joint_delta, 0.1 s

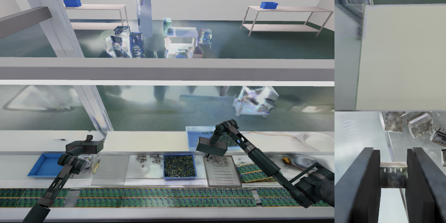R joints -61 76 57 -69 26 84 40, 547 -257 76, 6 1 -100, -27 -96 -3, 12. L joints -80 -89 103 -103 16 46 -18, 606 416 152, 75 2 -66, 0 -100 -3, 80. Torso joints 252. Base. Camera 106 -2 893, 71 -2 -70, -1 -100 1

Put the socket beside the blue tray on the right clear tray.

R478412414402581504568488 B500500500
